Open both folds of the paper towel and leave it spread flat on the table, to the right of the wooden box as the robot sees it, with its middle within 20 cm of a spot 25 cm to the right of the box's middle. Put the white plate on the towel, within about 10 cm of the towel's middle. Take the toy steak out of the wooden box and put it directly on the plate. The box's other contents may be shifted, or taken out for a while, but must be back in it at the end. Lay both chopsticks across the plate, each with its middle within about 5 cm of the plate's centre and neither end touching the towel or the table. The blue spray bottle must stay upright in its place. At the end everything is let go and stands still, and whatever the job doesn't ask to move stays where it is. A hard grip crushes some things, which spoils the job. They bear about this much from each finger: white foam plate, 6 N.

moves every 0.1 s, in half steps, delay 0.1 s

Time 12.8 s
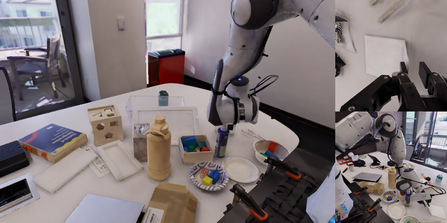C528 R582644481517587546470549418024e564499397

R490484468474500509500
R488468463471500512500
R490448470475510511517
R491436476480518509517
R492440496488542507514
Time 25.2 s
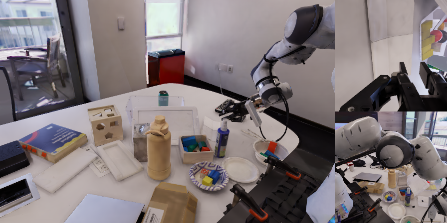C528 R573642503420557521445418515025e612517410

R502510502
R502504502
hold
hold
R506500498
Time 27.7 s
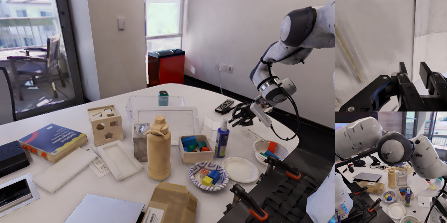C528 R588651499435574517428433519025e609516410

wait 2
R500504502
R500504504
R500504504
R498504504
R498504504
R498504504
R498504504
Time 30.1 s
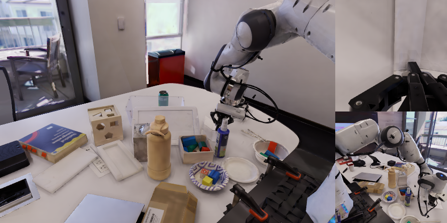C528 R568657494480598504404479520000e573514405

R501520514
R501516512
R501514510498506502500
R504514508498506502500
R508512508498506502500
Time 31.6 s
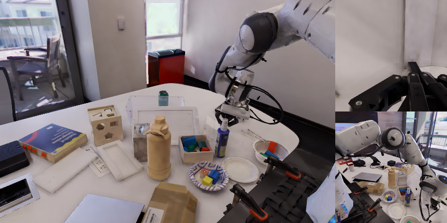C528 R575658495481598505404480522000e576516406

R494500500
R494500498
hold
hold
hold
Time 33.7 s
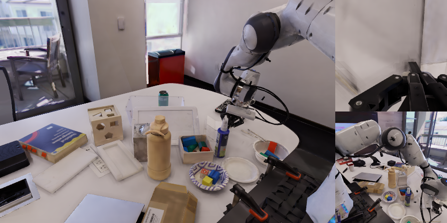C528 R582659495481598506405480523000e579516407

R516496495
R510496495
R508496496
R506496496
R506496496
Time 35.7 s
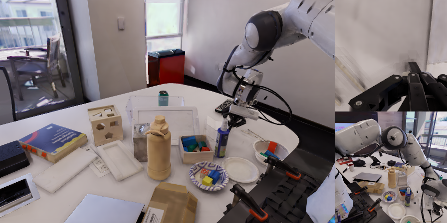C528 R585658494480598505405480522000e580515407

R498494504500500498540
R496486508500500496540
R491468515497500490540
R487452521497500486532
R475440527495500482523
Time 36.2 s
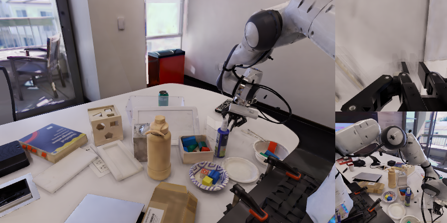C528 R584656495481598505404480521025e579514407

R464434534495502480514
R446442539495502482505
R432454546495502484500
R425470548495502480500
R423484548492502472500
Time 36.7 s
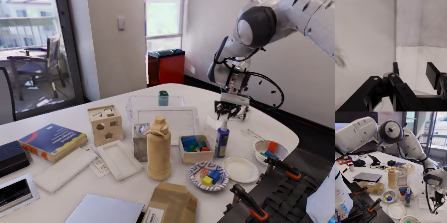C528 R574645501487599503403487520044e572511404

R430500546492502462500
R436514544491500454500
R454524537493500454500
R468530532496500458500
R483530527500500470500
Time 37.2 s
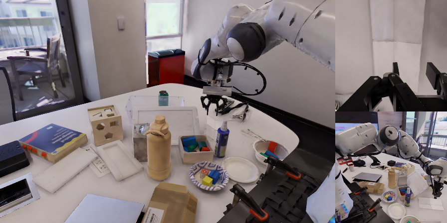C528 R561640505504600496402505520044e565518402

R495526524503500478500
R501520520503500486500
R503514516501502488500
R499510512501502490500
R497510512501502490500
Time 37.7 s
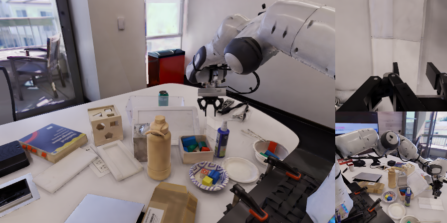C528 R561642506512599495403512520044e564525402

R495510512504500492500
R491506513
R491500511
R492494508
R496492504
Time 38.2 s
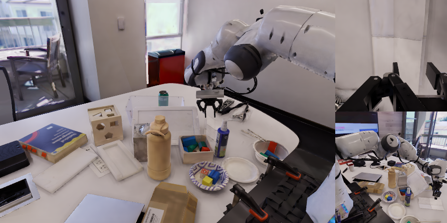C528 R561645508516599496403516520044e564529402

R498494500
R500496498
R500498496
R500498496
R500498496
R500498496
R500498496
R500498496
R500498496
R500498496
R500498496
R500508496
R498516498
R498536498
R496554500
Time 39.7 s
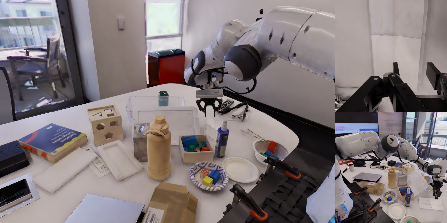C528 R560644508516599496403516520044e564529402

R502568502500498502500
R508574506
R515560511
R519542515
R517518517506498502488
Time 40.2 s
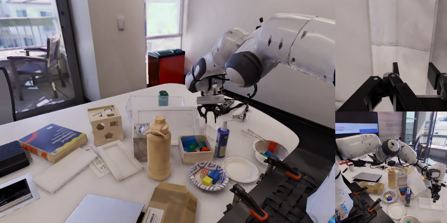C528 R563653505516598493404517520044e566534402

R513500517506496504488
R507494516506496504483e508484506
R507492512506496504492e506478506
R504494508504496504493
R502494504
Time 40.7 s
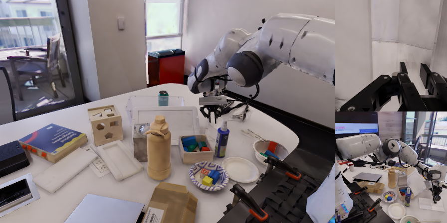C528 R566653506517598495404517520024e567534403

R498498504
R498500504
R498502504502496502476
R500502504502496502476
R500502504502498502479
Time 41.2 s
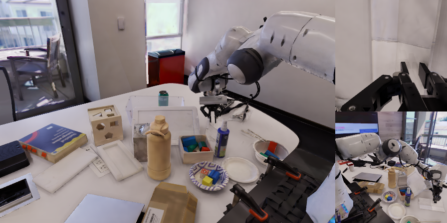C528 R566653507516599495403517520017e567533403

R500500502502498502488
R502498502500498502492
R500498500500498500492
R500498500500500500492
hold
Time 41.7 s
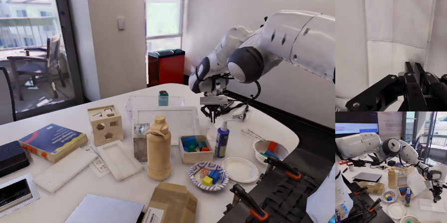C528 R566653507515599496403516519009e567532403

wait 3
R498494502500502502492
R496488502502502504492
R490470505503506514492
R484456507505508522492
R480442507506508536492
R480432505509508548492
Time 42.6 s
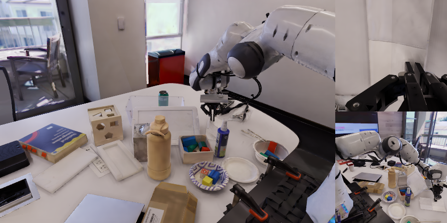C528 R564649508510599499403510521009e568528404

R486440501511506559492
R494448494512506565492
R503466488514504569492
R513480487514504571492
R521492489516502571492
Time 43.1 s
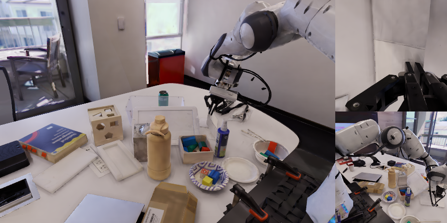C528 R560641510473596506407472522009e578514406

R528498492518504569492
R536504496518504569492
R538508498518506571492
R542512498518504569492
R548520503518506569492
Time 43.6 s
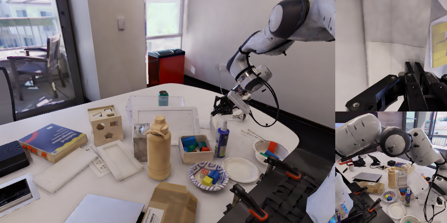C528 R563640506434574514428433517009e600513410

R552528505515506559492
R555532513513508551492
R555532519510508535492
R551530519507508524492
R551528519505506514492
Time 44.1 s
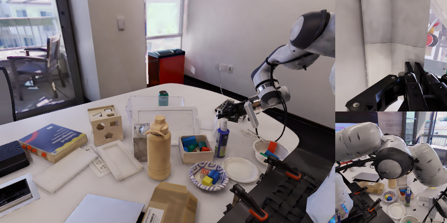C528 R570642503414548519454412511009e618523409

R551524517502506508492
R555524513500506504492
R559526509
R560528503498504500492
R560528501498504498492
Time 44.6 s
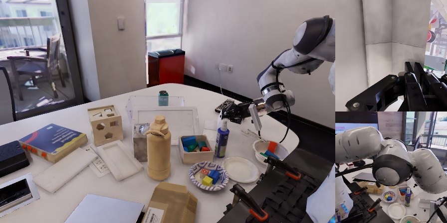C528 R574643504413546520456411511009e620526409

R554528501
R546526499
R540524500
R534524500
R532522502
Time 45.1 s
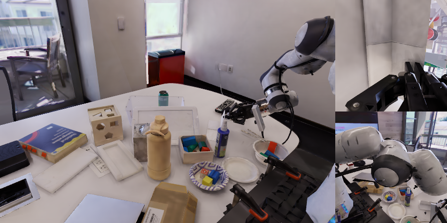C528 R578644503414546521455411511009e622526409

R532522502
R532522502
R532522502
R528520502
R518514505
R506508508
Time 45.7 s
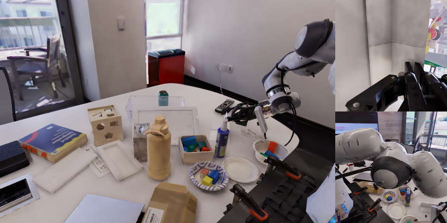C528 R582646503414547521455412511009e622528408

R500500508
R496496506
R496496504
R496496502
R496498500
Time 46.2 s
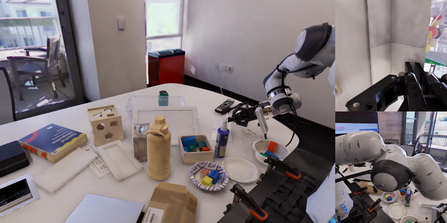C528 R583647504414546521455411511009e622530408

R496498500
R496498500
hold
hold
hold
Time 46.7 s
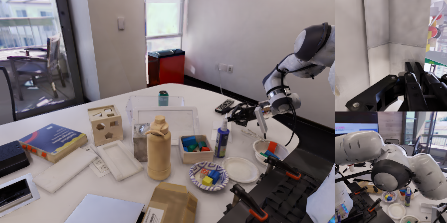C528 R582647504414546521455411512009e622530408

hold
hold
R502500498500500498518
R502500498500500498518
R502500498500500498517
R502500498500500498509
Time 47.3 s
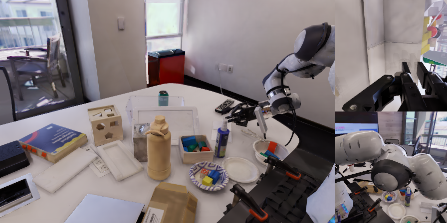C528 R582647504414546521456411512022e622530408

hold
hold
hold
hold
R500500496
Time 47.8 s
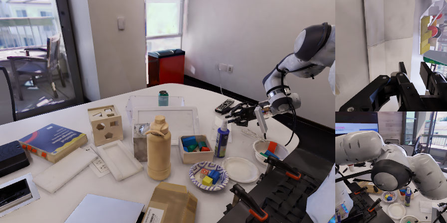C528 R582647504414546522455411512027e622530408

R500500496
hold
R502494496498500492514
R504490498497500484514
R502478496492500462511
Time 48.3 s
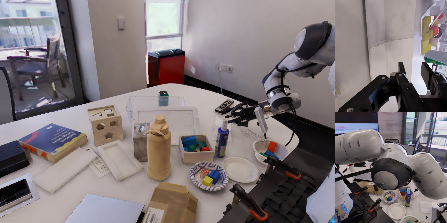C528 R583647504415548522454412513033e621527408

R500466494487498447500
R485458491480498425500
R471452486473496409500
R455456481470498400500
R441464479472498395500
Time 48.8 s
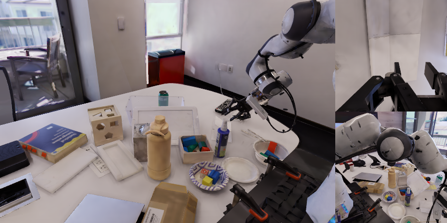C528 R583642505441579515424439520040e605512409

R437482480472500393500
R441500483474500393500
R456518492476500401500
R466536502477498409500
R481548513482498429500
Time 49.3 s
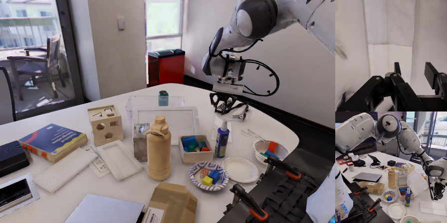C528 R570634501501600499403501525040e569506401

R493556520485498445500
R503556518490496465500
R505548514493496480500
R503540510493496488500
R496532502494496494500
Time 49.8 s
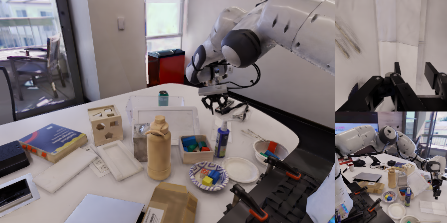C528 R569637503528596494407528526040e560519400

R492528500494496496500
R490528497492496496500
R486524501496496498500
R478514509
R475500515
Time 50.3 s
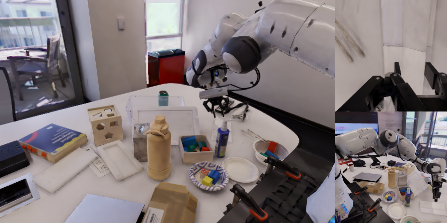C528 R571641501531595491409532524040e561523400

R475488517
R481484513
R490488507
R500494500
R504498494
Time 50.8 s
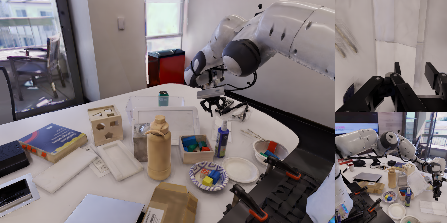C528 R568641504530595493408531523040e562525401

R504500494
R502500494
R500500494
R500498494
R502498494
R502498494
R502498496
R500496496
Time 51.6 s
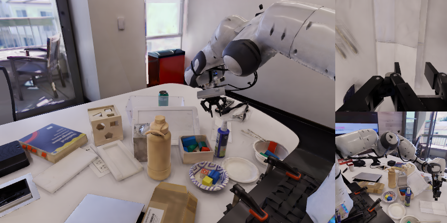C528 R568641503530595492408531524040e562525401

R498496498
R498496498
hold
hold
hold
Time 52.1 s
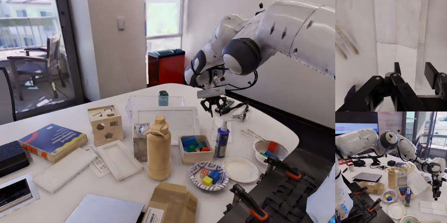C528 R568641503529595492408531524040e562524401

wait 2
R502500504
R502500504
R500512506
R500522506
R502546508
R503570510500498500500
R511586511
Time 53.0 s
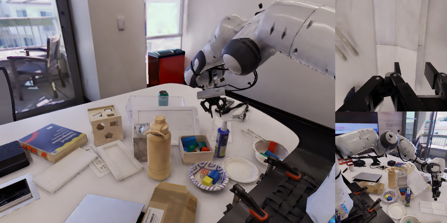C528 R568642502530595491408531523040e562525401

R517592515
R525574515
R527552515
R525524513502498502492
R519504511502498502492
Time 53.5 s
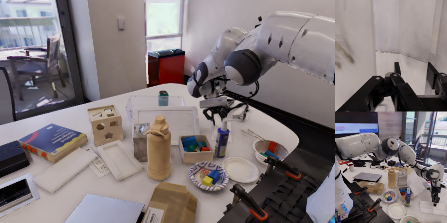C528 R573653501531595491408532523039e564532402

R515494509502498502487
R512492503500498502492e510482505
R508492502500500502494e508484506
R504496500
hold
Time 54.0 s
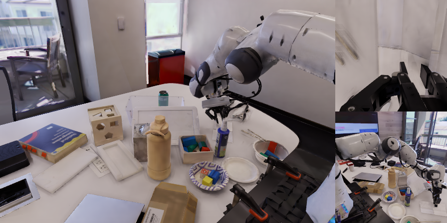C528 R576652502531595493408532522024e565531402

hold
R500504498500502502476
R502502500500500502476
R502502500500500502479
R502500500500500500488
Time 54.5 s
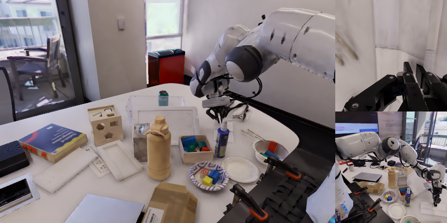C528 R575652502530595493408531522010e566530403

R500498500500500500492
R500498500500500500492
R500498500500500500492
R500500500
hold
